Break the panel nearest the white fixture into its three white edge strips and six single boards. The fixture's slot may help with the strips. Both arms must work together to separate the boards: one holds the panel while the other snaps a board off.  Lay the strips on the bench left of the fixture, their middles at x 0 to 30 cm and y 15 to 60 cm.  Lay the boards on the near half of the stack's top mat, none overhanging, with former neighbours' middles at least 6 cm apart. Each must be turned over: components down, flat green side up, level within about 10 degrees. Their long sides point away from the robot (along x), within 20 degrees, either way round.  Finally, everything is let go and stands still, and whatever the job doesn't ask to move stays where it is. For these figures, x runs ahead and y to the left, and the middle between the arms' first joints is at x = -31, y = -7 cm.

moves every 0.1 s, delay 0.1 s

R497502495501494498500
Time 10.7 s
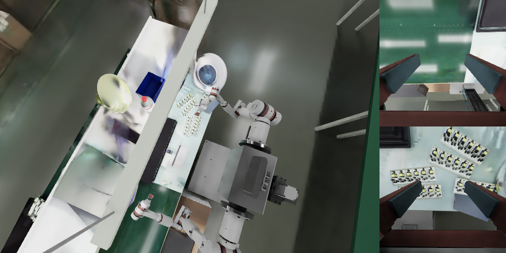C577 R514825364474596509535501594079e591812352 L427824185502600501537498593079e482802157

R496504490503488497500 L499498503
R492506484504480495494 L499498503
R489508479505473493494 L500499502
R488508477505472493492
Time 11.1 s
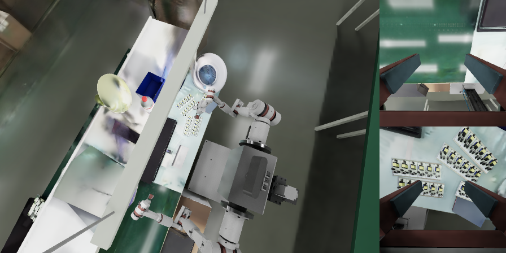C577 R510827357478597507505494600074e588811354 L427824185502600501537498593079e482802157

R488508477505471493495
R487508477504471494494
R487508477503471494500
R488509477503471494494
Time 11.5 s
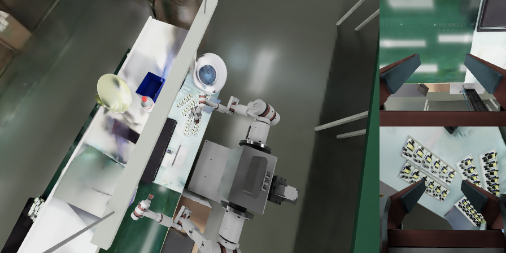C577 R506831347485599505464490593068e581808358 L427824185502600501537498593079e482802157

R487509477502471494500
R487509476502470494494
R487508477501470495500
R487508477500471495494
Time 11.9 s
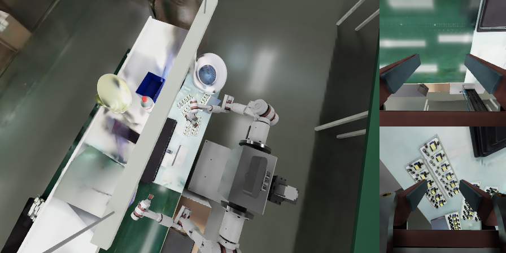C577 R500835336494600502421494561061e571804360 L427824185502600501537498593079e482802157

R487509476500471495495
R490515480500476496495
R493521485500482497500
R497521493500491498500
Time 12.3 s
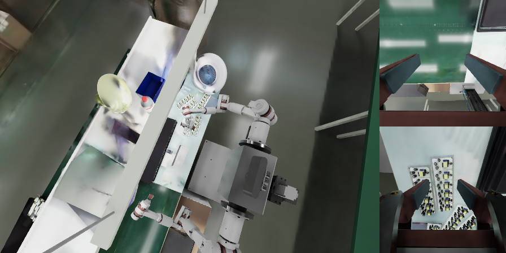C577 R495842327500600500404500527055e564802360 L427824185502600501537498593079e482802157

R500520499
R501511500
R502503500
hold
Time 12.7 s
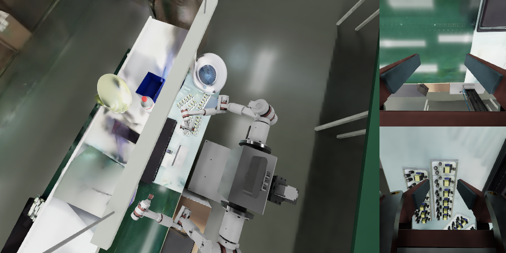C577 R494846326500600499403501526055e565803359 L427824185502600501537498593079e482802157

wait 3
R501505501
R501510501
R502512501
R502512501
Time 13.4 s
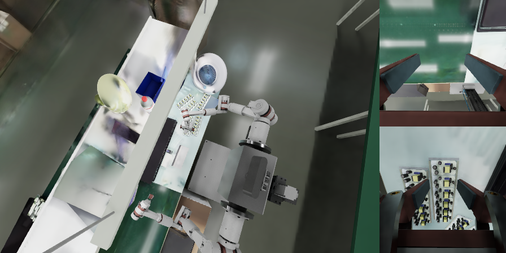C577 R494850326500600499403500526055e567803359 L427824185502600501537498593079e482802157

R501507501
hold
R500500500500500500460
R500500500500500500460
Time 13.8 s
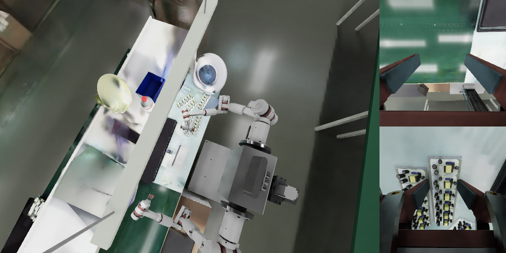C577 R495851326500600499403500526042e568804359 L427824185502600501537498593079e482802157

R500500500500500500460
R500500500500500500460
R500500500500500500460
R500500500500500500460
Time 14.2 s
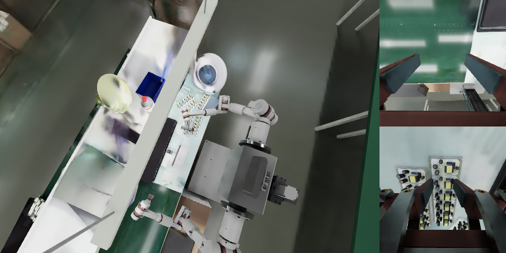C577 R495851326500600500403500526041e567804359 L427824185502600501537498593079e482802157

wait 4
R500491500
R500482500
R497467497499503501490
R495456493498506501490
R485467480494516502490
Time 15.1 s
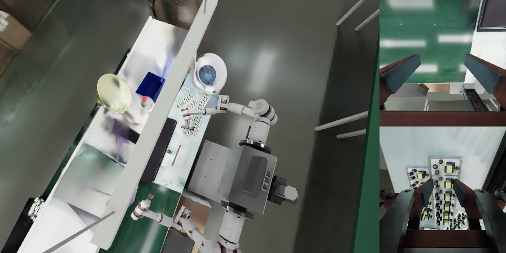C577 R495839326501600499405501531041e563802357 L427824185502600501537498593079e482802157

R477481469491525503490
R477487465489527501490
R477488464488527500490
R477489465489527499490 L506497513505500498494e505501515
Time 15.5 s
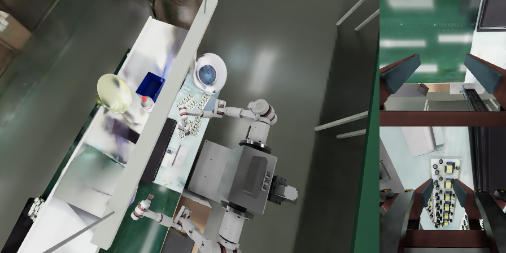C577 R485832312495599484425506566041e557803345 L427824185502600501537498593079e483802159

R478489465488527499490 L512495525510500496494e508501525
R478488464487526498490 L520492542516500494484
R478489465487526496490 L526489554520500492488
R478489464487526495490 L528488558521499492482
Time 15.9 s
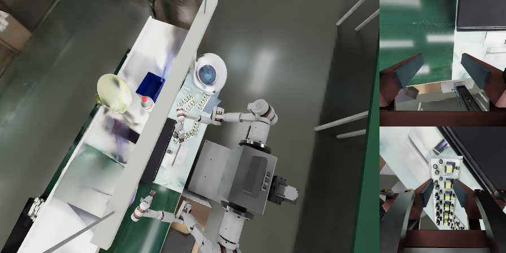C577 R475827297488595470460523589041e553803330 L435821203511597523536474590062e488802170

R478488464486525494490 L529488559522499492489
R478488464486525493490 L529487559522500491482
R478488465486525493490 L529488558522500491489e524503521
R478489465485523492490e494494479 L529488558522500491483e526507512
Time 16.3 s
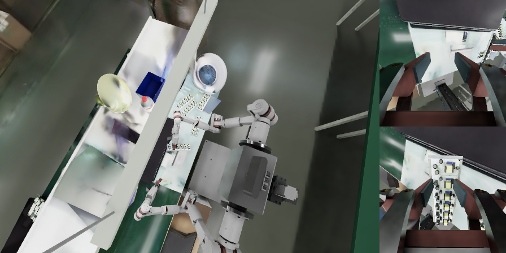C577 R465822283483589457501544590041e549801316 L447815229523581554530441575041e498802185

R479489466485522491490e494494485 L530489555521500491489
R485492476490516493490 L528492552519500492486
R490494482493510495490 L526497550516500493492e530509502
R495497491496505498490 L518505535508500496495e519513486
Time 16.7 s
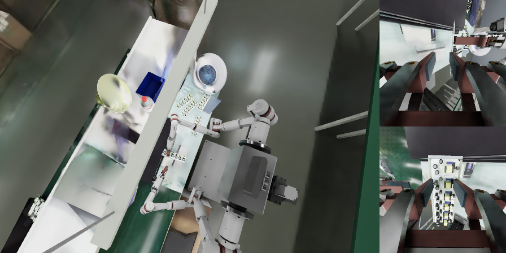C577 R458819271480582447529557577041e548799311 L459811253530558576521419554023e509804190

R499499498e500503516 L511514519
Re499502518 L505509509
R500501503 L502502502e501503494
Le499503493
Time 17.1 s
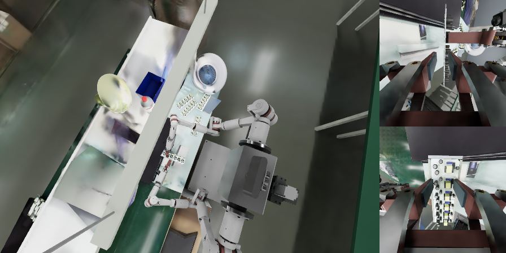C577 R458819271480582446529557576041e548799312 L461815258531557576520418554023e513807187

hold
hold
hold
hold
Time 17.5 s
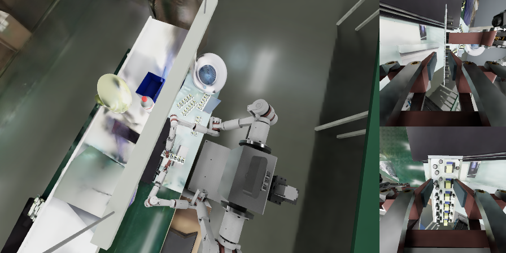C577 R458819271480582446529558576041e548799312 L461815258531558576520418554023e513808186

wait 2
L503502505500500500494
L505504510500500500494
L506504512500500501491e500507483
L507504512500500501495e497509476
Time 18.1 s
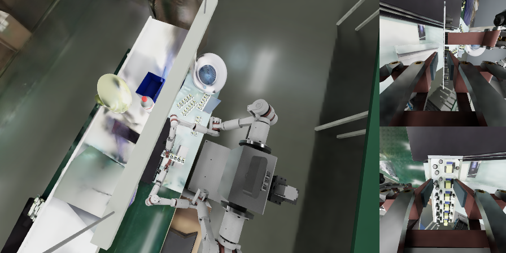C577 R458819271480582446529558576041e548799312 L463815262530557576520418553015e514808185

L505505504
L501502500
hold
hold
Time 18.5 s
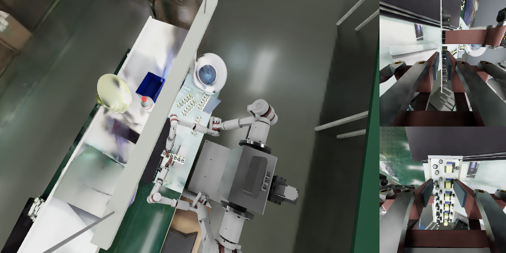C577 R458819271480582446530557576041e548799312 L464817263530558576521418554013e513810180

L500499498
L498498496
L498499497e492503484
Le493503485
L500502498
hold
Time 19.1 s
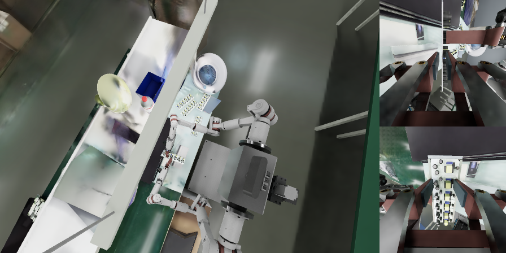C577 R458819271480582446530557576041e548799312 L463816262530558576521418554013e512811177

hold
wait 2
L500501500
L501501501
L500500500500500500487e493502486
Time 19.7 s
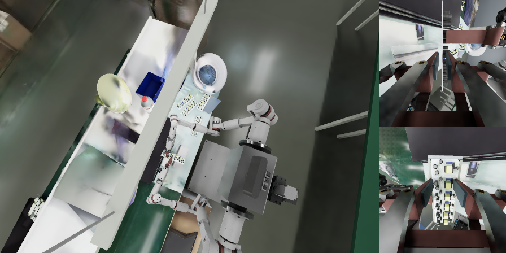C577 R458819271480582446530557576041e548799312 L464816262530558576521418554013e511811176

L500500500500500500487e493502486
L500502499
hold
hold
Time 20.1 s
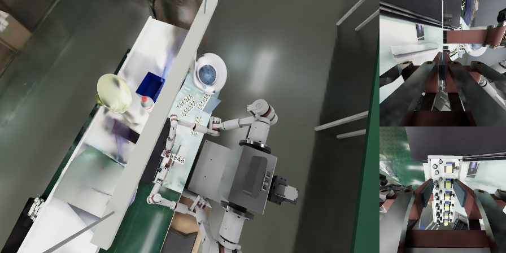C577 R458819271480582446530557576041e548799312 L463817262530558575521419554000e511811173

hold
L500500499506500497500
L500500499512500495500
L499502498515500493500e508507476
